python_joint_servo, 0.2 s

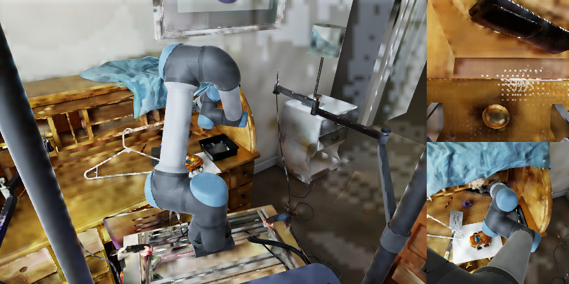R joints -210 -61 111 -181 -54 145, 715 -92 202, 75 25 -62, -31 95 0, 85. Camera -622 163 816, 83 -23 -51, -27 -96 0
arm.servo_j([-3.669, -1.059, 1.936, -3.153, -0.940, 2.539])
arm.gripper.move(0.085)

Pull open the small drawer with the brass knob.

arm.servo_j([-3.663, -1.047, 1.924, -3.159, -0.944, 2.545])
arm.gripper.move(0.081)
